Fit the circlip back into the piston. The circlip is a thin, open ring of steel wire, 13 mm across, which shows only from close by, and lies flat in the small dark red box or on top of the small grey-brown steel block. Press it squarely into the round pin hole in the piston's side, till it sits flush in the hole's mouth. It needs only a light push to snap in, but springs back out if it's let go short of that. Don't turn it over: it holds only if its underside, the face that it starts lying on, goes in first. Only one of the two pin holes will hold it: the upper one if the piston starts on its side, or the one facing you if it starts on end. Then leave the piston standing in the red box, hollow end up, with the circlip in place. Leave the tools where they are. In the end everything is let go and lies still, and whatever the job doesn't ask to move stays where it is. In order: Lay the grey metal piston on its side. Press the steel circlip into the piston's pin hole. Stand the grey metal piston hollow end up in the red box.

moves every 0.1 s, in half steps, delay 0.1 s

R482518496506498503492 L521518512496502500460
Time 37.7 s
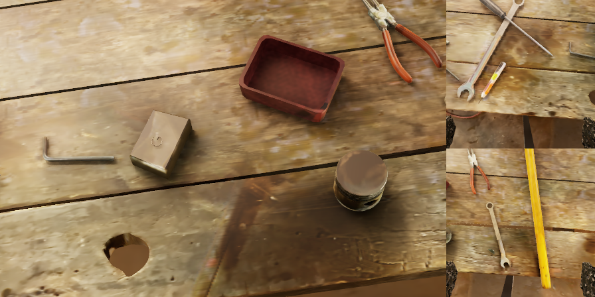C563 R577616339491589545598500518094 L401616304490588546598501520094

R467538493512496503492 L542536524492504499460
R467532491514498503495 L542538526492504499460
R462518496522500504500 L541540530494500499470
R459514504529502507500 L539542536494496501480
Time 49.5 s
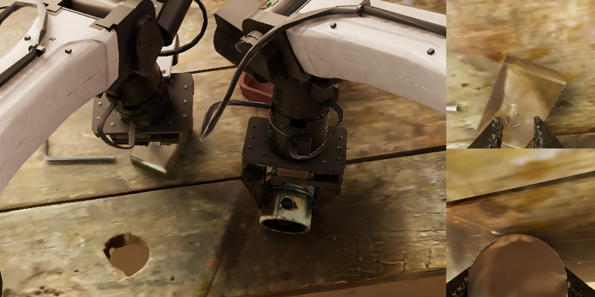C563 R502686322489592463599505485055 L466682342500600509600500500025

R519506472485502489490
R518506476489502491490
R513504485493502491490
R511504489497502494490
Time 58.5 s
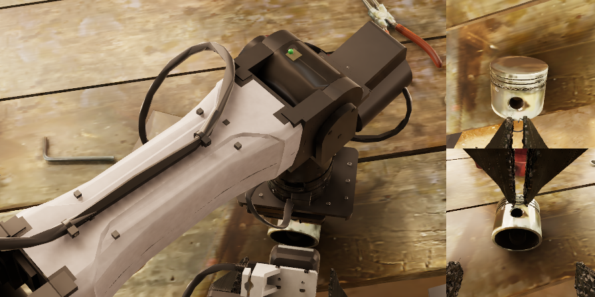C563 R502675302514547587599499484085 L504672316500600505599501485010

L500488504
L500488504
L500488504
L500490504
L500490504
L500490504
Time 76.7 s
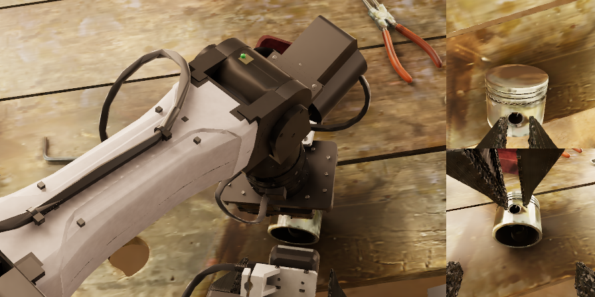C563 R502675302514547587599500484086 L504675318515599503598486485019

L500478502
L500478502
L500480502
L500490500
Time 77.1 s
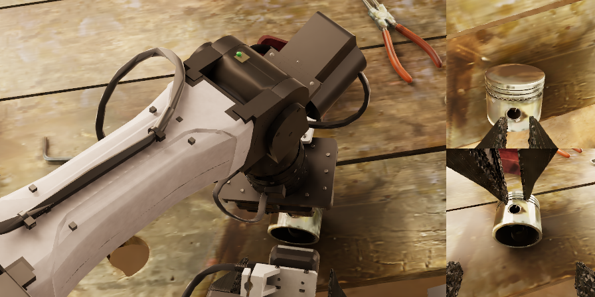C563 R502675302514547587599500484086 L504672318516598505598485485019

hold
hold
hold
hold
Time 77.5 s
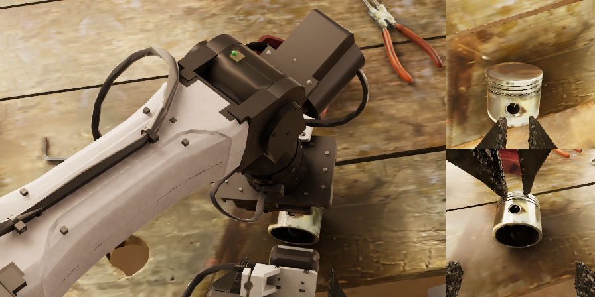C563 R502675302514547587599500484086 L504672318516599505598485485019

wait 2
R501506510 L481480508502500502500
R502512518 L458460514
R502512518 L456456516504500504500
R508514525 L440446518506498505500
R507516529 L430444514505500509500
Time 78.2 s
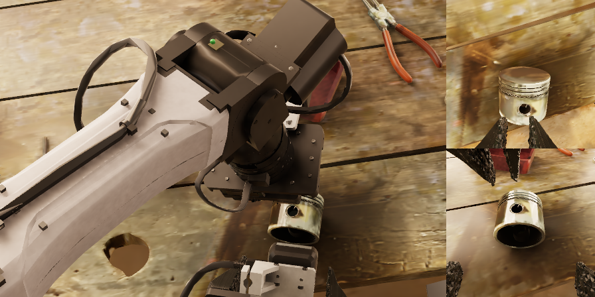C563 R501677304514548587599500485086 L500668321517598508598484485019

R507516533 L418442514507500511500
R502510524 L433458508503500510500
R500508524 L427464507503500512500
R500508526 L421472505503500514500
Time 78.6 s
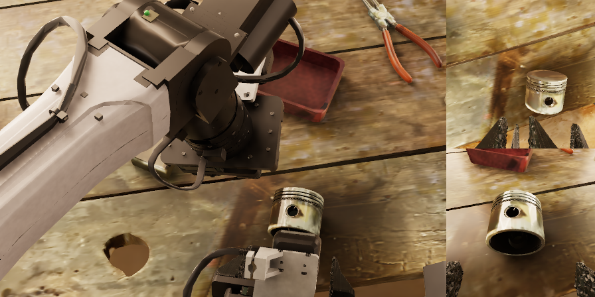C563 R502679307514549586599499484086 L491660324517598513598485485019

R503510532 L407470507504500516500
R503504528 L419476502503500514500
R499504528506500503500 L420476501502500516500
R499504528506498505500 L420478501500502516500
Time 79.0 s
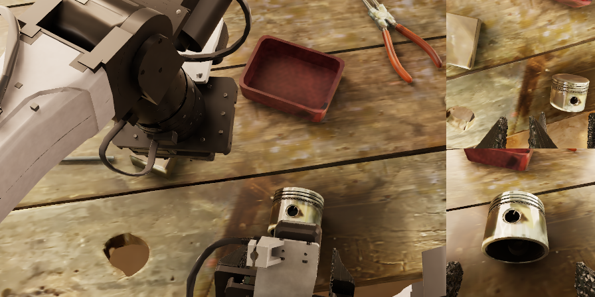C563 R503682310515549586599498484086 L480655327513597518598489486019

R501504530506500503500 L414480500500500516500
R503504528 L418480500501500514500
R500500524506498503500 L432482498501502514500
R500500522506498503500 L446486495499502512500
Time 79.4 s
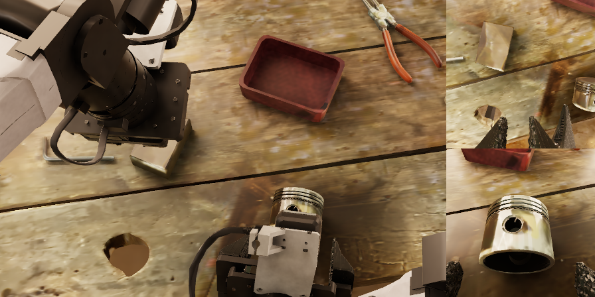C563 R503683313515550585599499484086 L469651330510597522599493487019

R502500520506498503500 L454492494497502512500
R500496520506500503500 L457494492497500512500
R500496516506500503500 L461494492497500510500
R500494516508500503500 L465492491497500510500
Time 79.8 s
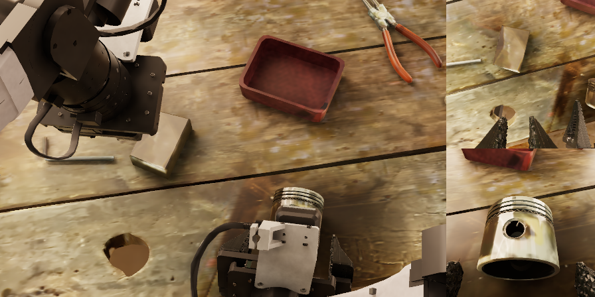C563 R503684315514550585599498484086 L465650331508597523599496486019

R503496514508500503500 L467494491497500508500
R504496516506500503500 L467496491495500508500
R504496516506500501500 L467496491495500508500
R505496514506500503500 L473498491495498508500
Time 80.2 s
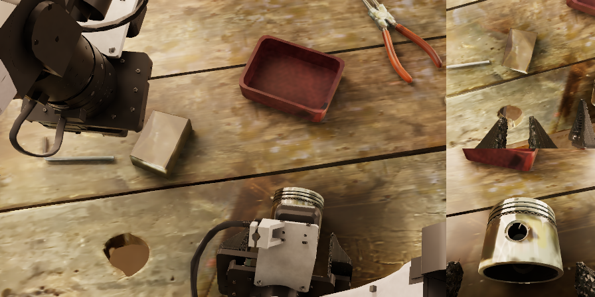C563 R503685315514550586599498485086 L462648331507597524599497485019

R503494512506500503500 L479498490495498508500
R503494510506500503500 L485498489495500508500
R503492510506502503500 L485498489495500506500
R503492510506502503500 L485498491495500506500
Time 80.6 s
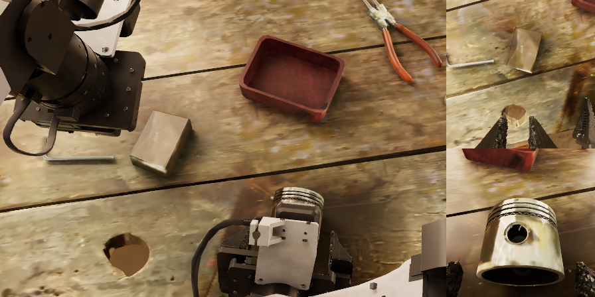C563 R503685316514549586599498485086 L461649331506597523599497485019

R503492508506502503500 L487498491495498506500
R501494506 L489498493
R500494504 L490496495
R500494502 L494494499
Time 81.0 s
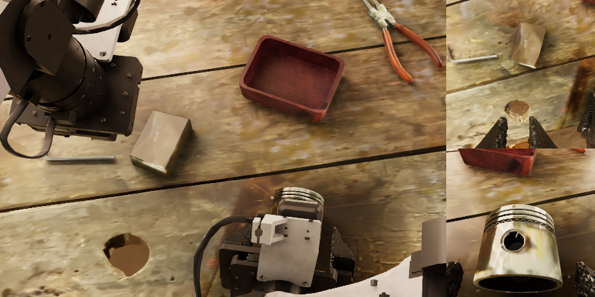C563 R503685317514548587599499484086 L460649330504598521599499485019

R500496500 L498494502
L502494504
L504494504
L504494504
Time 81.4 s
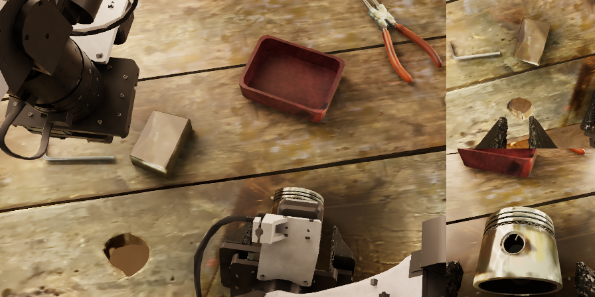C563 R504685317514547587599499484086 L459649329503598521599500486019

L504496504
L502498502
hold
hold
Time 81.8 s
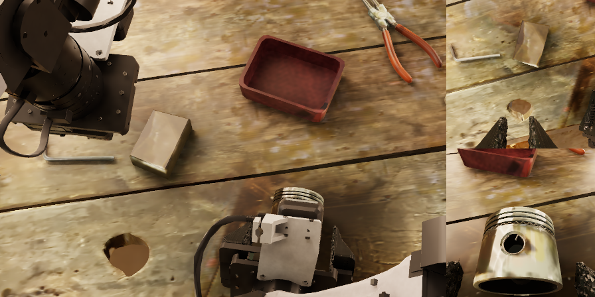C563 R504684317514547587599499484086 L459648330503598522599500486019

hold
R498498500500500500460
R500498500500500500460
R500500500500500500460
R500500500500500500460
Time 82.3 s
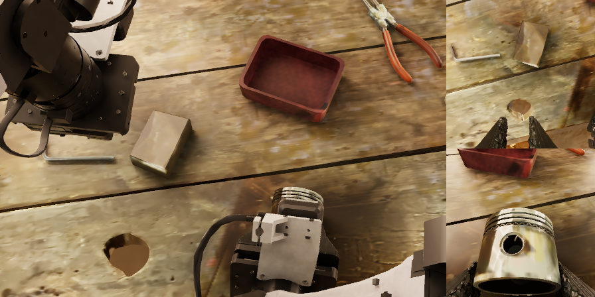C563 R503684317514547587599500484055 L459648330503598522599500486019

R500500500500500500460
R500500500500500500460
R499470506491504507490
R501438514481510512490
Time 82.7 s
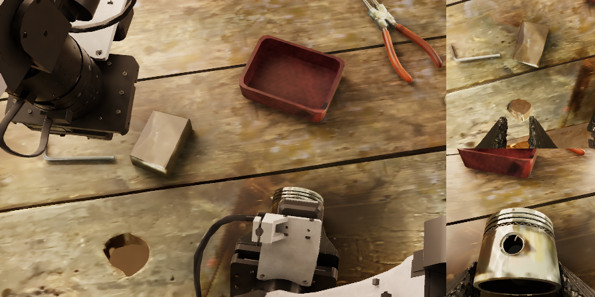C563 R503684317514548587599500484055 L459648330503598522599500486019

R502412524470514521490
R499394534468518525490
R496412538464516525490
R499440536460514520490
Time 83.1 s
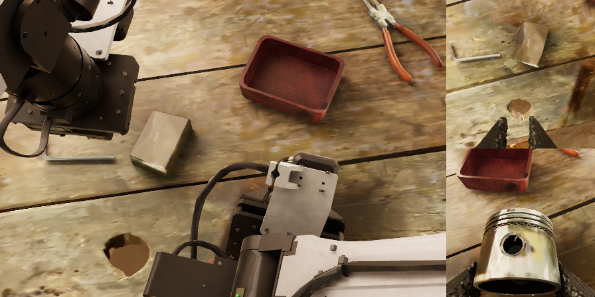C563 R503670323513562577595514473055 L459648330503598522599500486019

R501474536456512520490
R496490538456512524490
R490494539457510528490
R482488543459510534490
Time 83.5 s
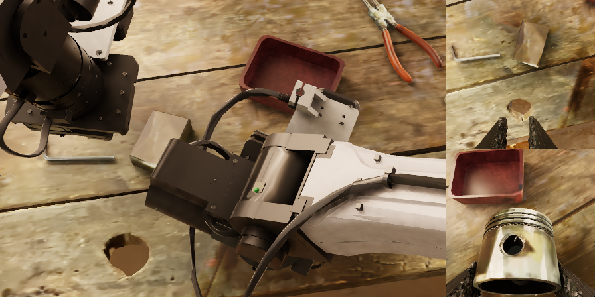C563 R506668331514578561590516459055 L459648330503598522599500486019

R476486544458510536490
R472488544458510538490
R470494543458510538490
R468506541456508536490
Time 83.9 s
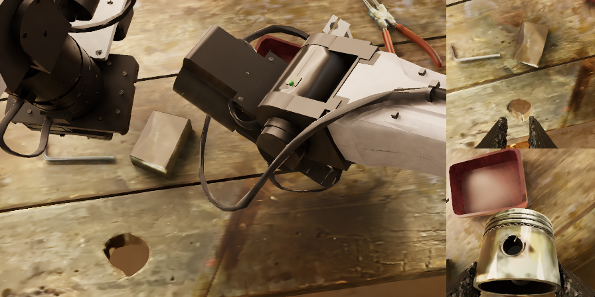C563 R507665340503589545580524446055 L459648330503598522599500486019

R468514541454508536490
R468514539454508538490
R466510541454508540490
R464504541456508540490
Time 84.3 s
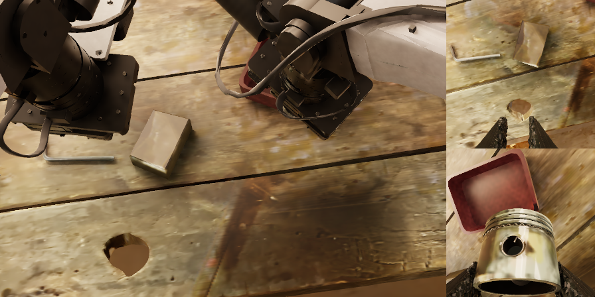C563 R507666348493596527570524433055 L459648330503598522599500486019

R462504541456508542490
R462504539454508544490
R464504537454508544490
R465502535454510544490
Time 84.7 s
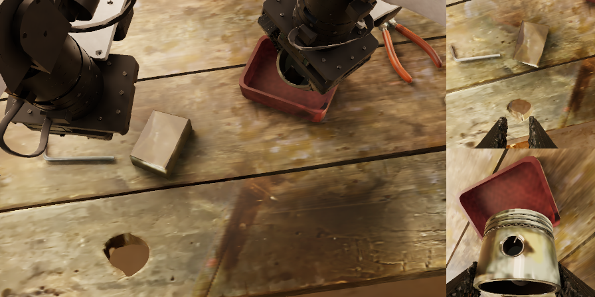C563 R507667359477597509558521422055 L459648330503598522599500486019

R466502517462504537490
R465506507465504533490
R466510503465504531490
R465512509467504531490
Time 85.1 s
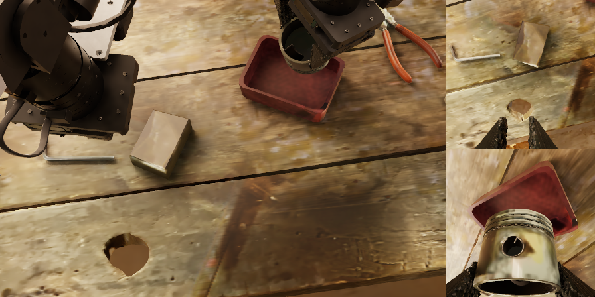C563 R506667363469595500554517417055 L459648330503598522599500486019

R469512505473504526490
R474512500476504522490
R472510495478502520490
R468512499478502520490
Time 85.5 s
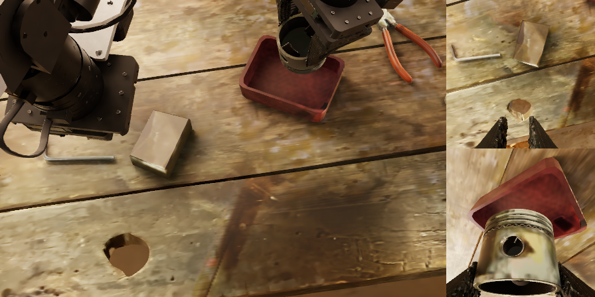C563 R506670365464593493551513415055 L459648330503598522599500486019

R472516501478504520490
R476518502476504520490
R478514498478504518490
R476508496482504518490
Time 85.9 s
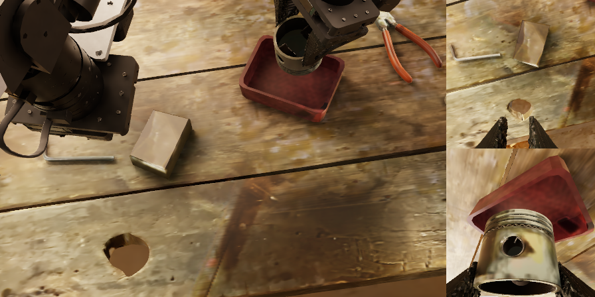C563 R505672367462592489549510414055 L459648330503598522599500486019

R475502492484502517490
R475500492486502517490
R475500492486502517490
R474500494486502517490
